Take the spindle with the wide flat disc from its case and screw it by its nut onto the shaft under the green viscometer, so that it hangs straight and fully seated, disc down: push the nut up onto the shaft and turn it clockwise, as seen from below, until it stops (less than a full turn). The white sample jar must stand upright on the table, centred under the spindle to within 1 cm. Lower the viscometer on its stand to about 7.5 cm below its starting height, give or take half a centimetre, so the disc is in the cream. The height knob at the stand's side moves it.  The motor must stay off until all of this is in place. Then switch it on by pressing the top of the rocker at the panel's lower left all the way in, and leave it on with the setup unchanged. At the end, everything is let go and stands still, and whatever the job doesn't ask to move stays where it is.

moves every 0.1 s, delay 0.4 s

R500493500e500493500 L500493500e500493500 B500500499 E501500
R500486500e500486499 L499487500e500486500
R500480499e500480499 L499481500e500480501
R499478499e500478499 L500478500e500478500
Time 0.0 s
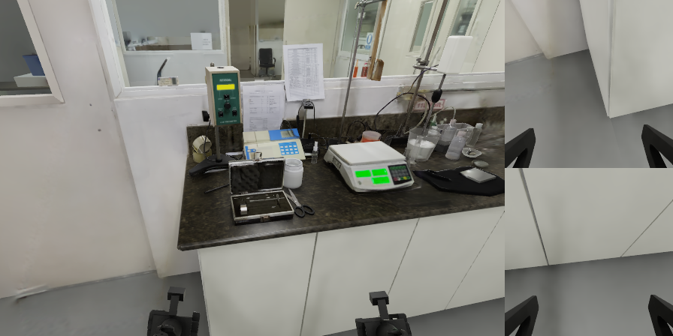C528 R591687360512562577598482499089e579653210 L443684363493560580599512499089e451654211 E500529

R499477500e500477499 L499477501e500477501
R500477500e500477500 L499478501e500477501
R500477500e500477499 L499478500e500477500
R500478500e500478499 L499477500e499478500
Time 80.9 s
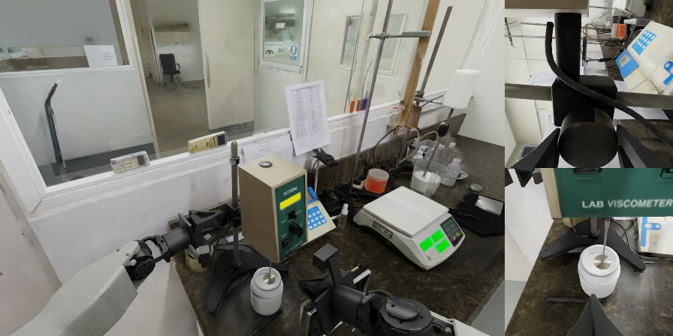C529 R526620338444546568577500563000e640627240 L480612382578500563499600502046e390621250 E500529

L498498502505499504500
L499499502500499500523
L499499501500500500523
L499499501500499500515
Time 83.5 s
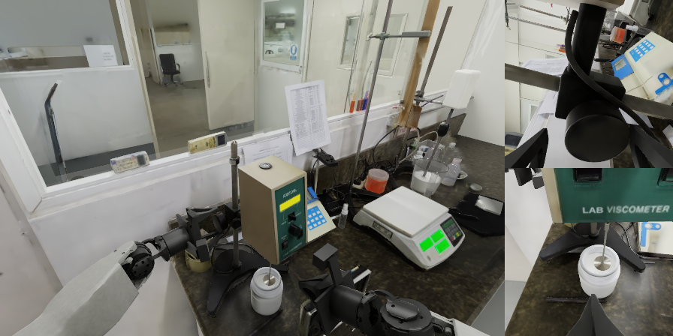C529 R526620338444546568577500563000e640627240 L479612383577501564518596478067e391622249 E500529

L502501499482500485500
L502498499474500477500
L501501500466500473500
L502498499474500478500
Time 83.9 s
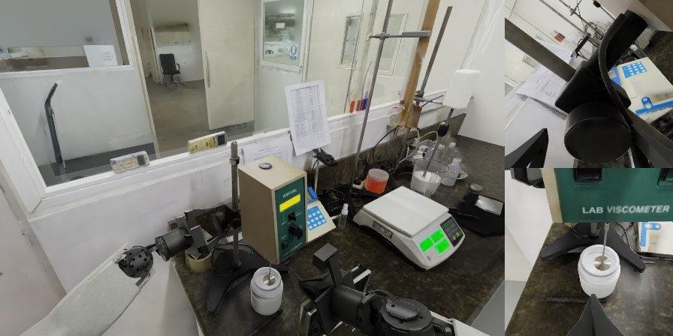C529 R526620338444546568577500563000e640627240 L479613383577500564541577451067e393625249 E500529

L503500499474500477500e520517496
L502500499465500470500e527522495
L504500499458500463500
L506503499458500465500
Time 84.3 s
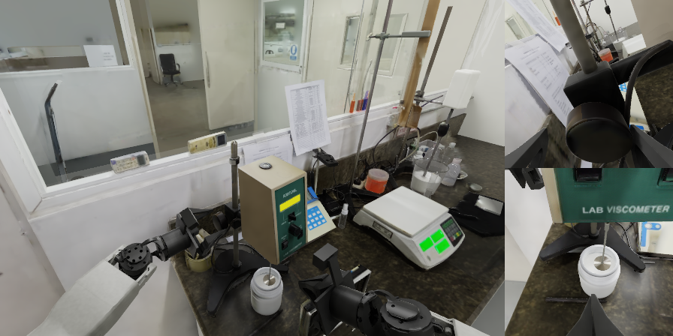C529 R526620338444546568577500563000e640627240 L478613383577500564559537429068e397628248 E500529

L505502499458500465500
L505502499458500465500
L507502498458500464500
L508502498473501476495e538517499
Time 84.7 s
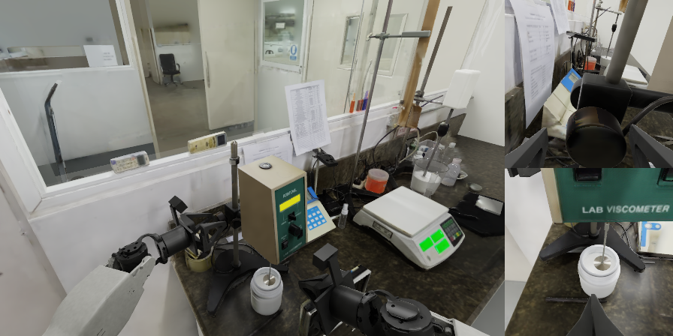C529 R526620338444546568577500563000e640627240 L478612382577500564561472426068e406636246 E500529

L508501497487502487495e519507499
L503501499497501497500
hold
hold
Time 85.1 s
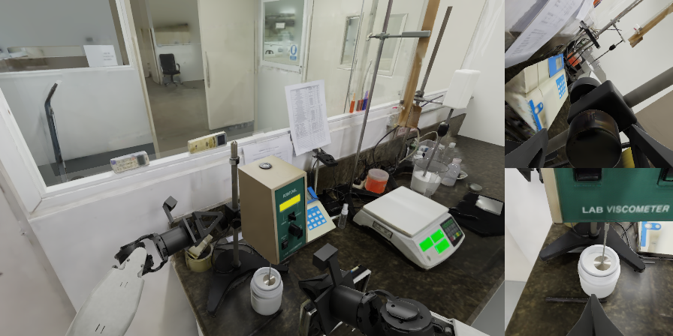C529 R526620338444546568577500563000e640627240 L478612383576500565537418456067e421644245 E500529

hold
L500500500500499500495
L500500500500499500495
L499500500500500500492
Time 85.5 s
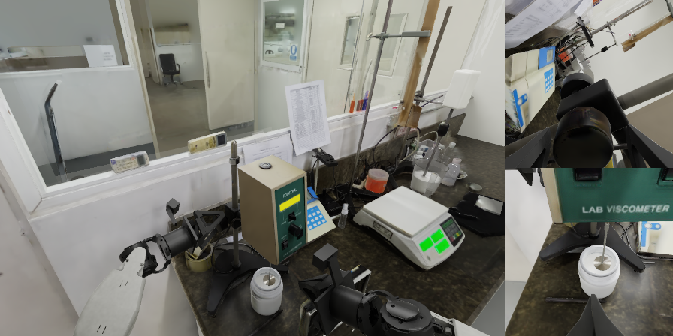C529 R526620338444546568577500563000e640627240 L480611382577498563530413461063e425646245 E500529

L500499500500500500492
L500498501500500500492
L500498500500500500492
L500498500500500500492
L500498500500500500492
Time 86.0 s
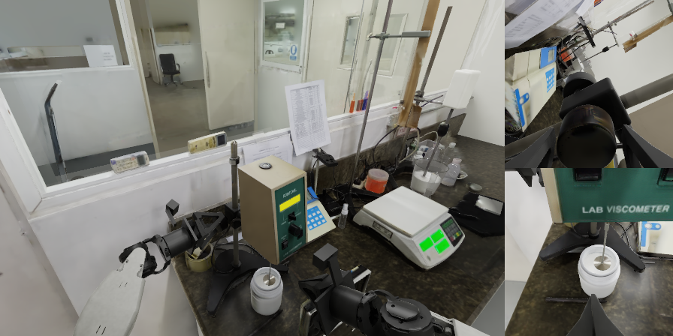C529 R526620338444546568577500563000e640627240 L479612382577499564530413462053e425646245 E500529

L500499500500500500495
L500499500500500500495
L501501499512500510506
L501503499523500519500
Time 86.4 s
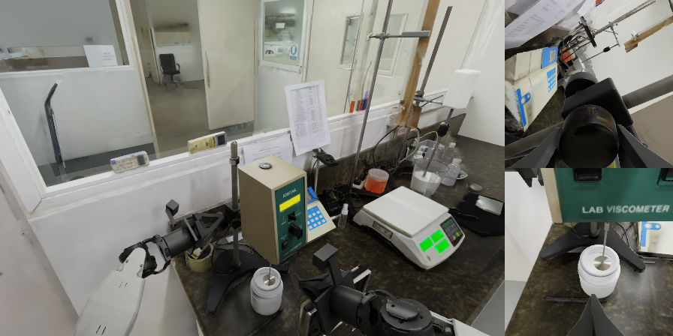C529 R526620338444546568577500563000e640627240 L479613382577499564531413462046e425646245 E500529

L499504499528500524500e457479499
L498507499527500525500e461479500
L498506499528500526500
L497507500527500525500
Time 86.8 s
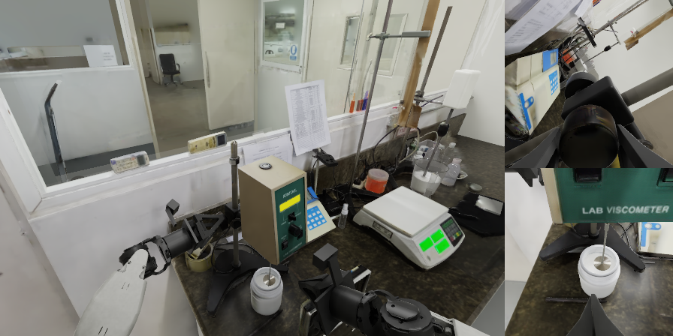C529 R526620338444546568577500563000e640627240 L479613382577498564538420453046e423645245 E500529

L497505502528499524500
L498506501528499524500
L498506501527499524500
L497506502527500524500
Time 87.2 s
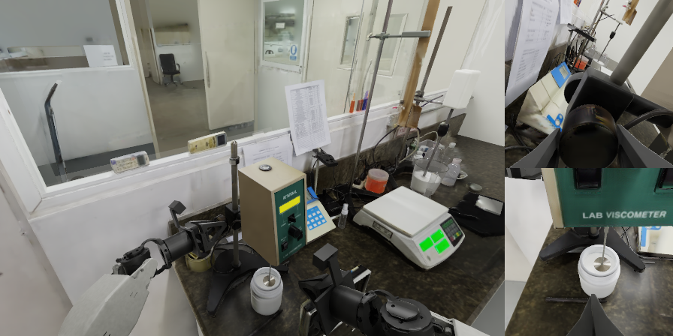C529 R526620338444546568577500563000e640627240 L480615382577498563558461428046e409639245 E500529

L497506503528500524500
L497506503528499524500
L497506503527499524500
L496505503527499524500
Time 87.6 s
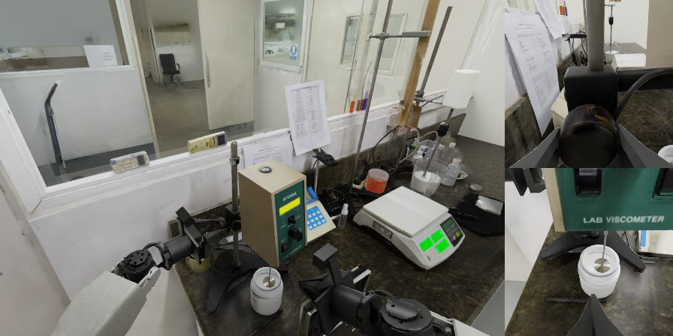C529 R526620338444546568577500563000e640627240 L480617381578498563563513423046e402634245 E500529

L496504504528499523500e496495502
L495504504528499523500e498497502
L496504505527499523500
L495503505527498522500
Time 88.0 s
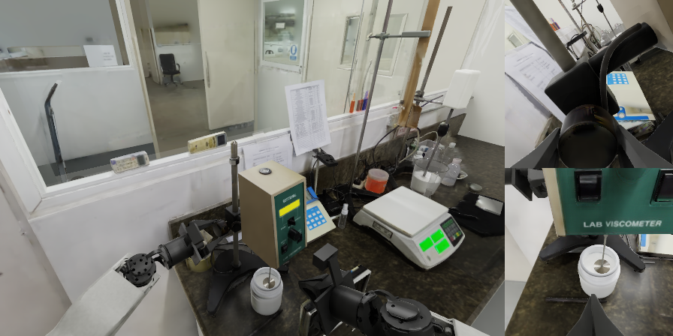C529 R526620338444546568577500563000e640627240 L480619382578499562549562439046e398630247 E500529

L495503505527498522500
L494502505528499522500
L495502505528499522500
L495501505527499522500
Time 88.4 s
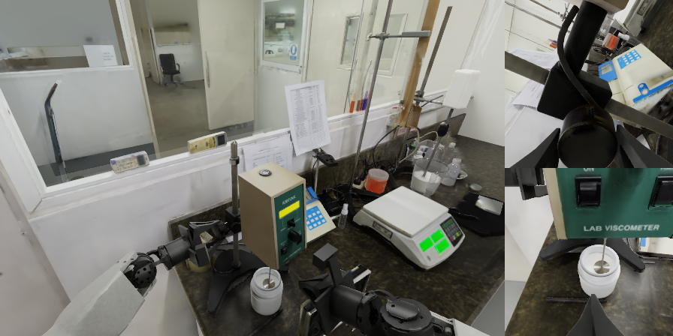C529 R526620338444546568577500563000e640627240 L479620382578500562522593472046e396628247 E500529

L495500505527498522500
L495499505528498523500
L496499505517499513500
L496498504505499504500
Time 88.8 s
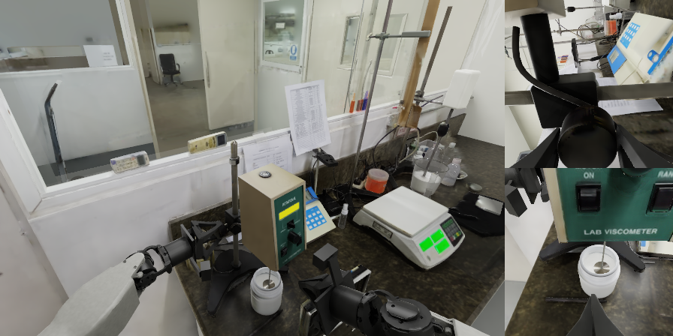C529 R526620338444546568577500563000e640627240 L479622383578500562490599512046e395626248 E500529

L496499503500499500523
L497500503500499499523
L498500502500499500515
hold
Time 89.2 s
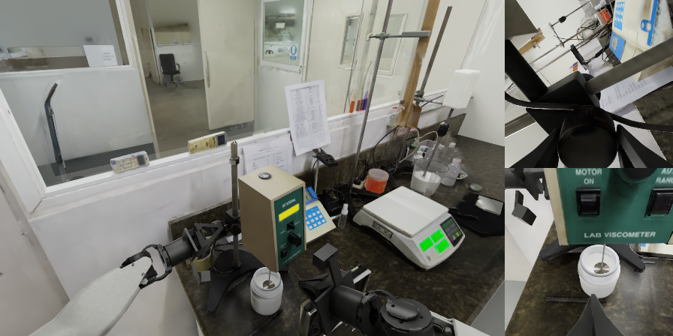C529 R526620338444546568577500563000e640627240 L478622384578501562467586540046e392624250 E500529

L500498500
hold
L500498500
hold
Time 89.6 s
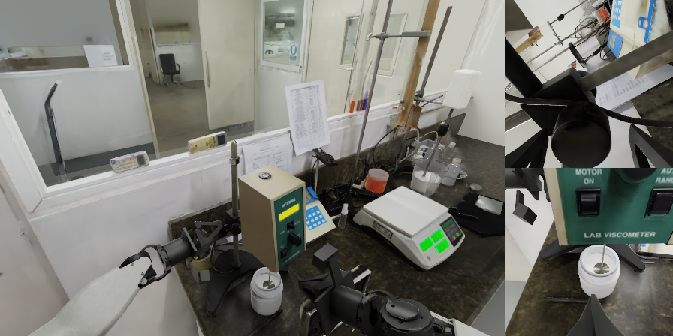C529 R526620338444546568577500563000e640627240 L477623384577501563467586539068e392624250 E500529

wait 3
L500499500486500488500
L500499500482500485500
L502498499478501481500
L503503498481501485500
L504503496478501481500
L504503497481501485500
L502499498478501480500
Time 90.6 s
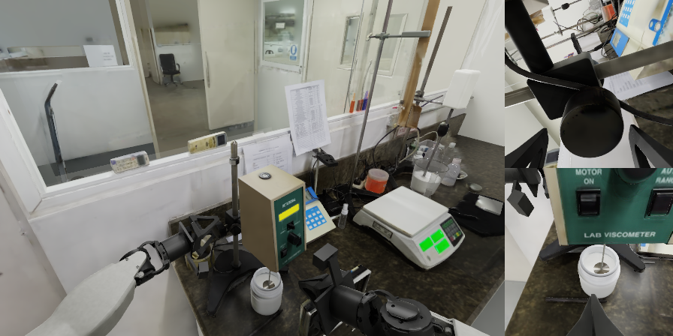C529 R526620338444546568577500563000e640627240 L475620386576500565480595523068e393624250 E500529

L502499498481501484500
L501497499478500480500
L501501499481500485500
L502501499477500480500
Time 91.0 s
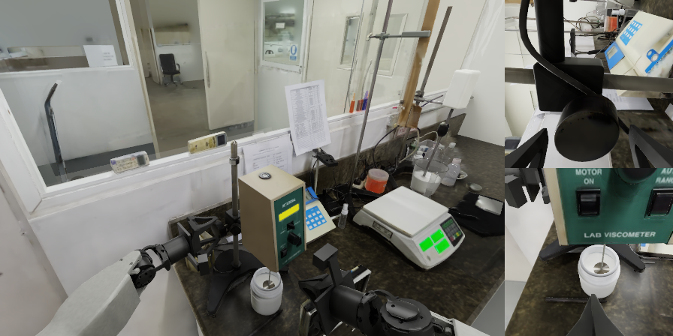C529 R526620338444546568577500563000e640627240 L476622385577501564505600493068e396627249 E500529

L502501499481500484500
L501498500477500479500
L501501499481500485500
L501499499474500478500
